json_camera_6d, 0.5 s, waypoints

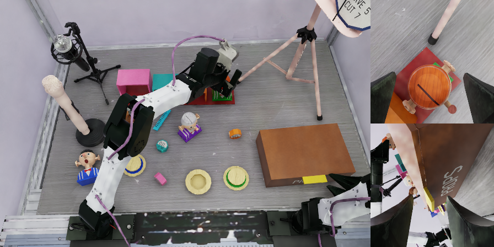R 445 175 877, -33 -49 81, 7 84 54, 43. L 144 -161 1062, 63 -31 71, 71 61 -36, 86. Camera 957, -4 -49 -87
{"right": {"position": [0.445, 0.175, 0.877], "rotation": [0.940, -0.237, 0.244, 0.072, 0.839, 0.539], "gripper": 0.043}, "left": {"position": [0.144, -0.161, 1.062], "rotation": [0.321, -0.728, -0.606, 0.705, 0.611, -0.360], "gripper": 0.086}}

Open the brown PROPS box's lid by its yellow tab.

{"right": {"position": [0.433, 0.163, 0.888], "rotation": [0.951, -0.222, 0.217, 0.070, 0.835, 0.546], "gripper": 0.042}, "left": {"position": [0.124, -0.170, 1.011], "rotation": [0.322, -0.745, -0.584, 0.743, 0.582, -0.331], "gripper": 0.087}}
